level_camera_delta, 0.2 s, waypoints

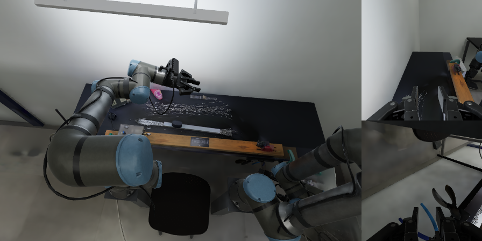R 474 1081 277, -55 63 55, -72 -69 7, 31. L 91 729 590, 93 37 0, 0 0 -100, 37. Camera 1028, 1 87 49, 100 -2 0

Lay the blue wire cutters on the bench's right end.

R485519509500500501501 L499499500500500498499
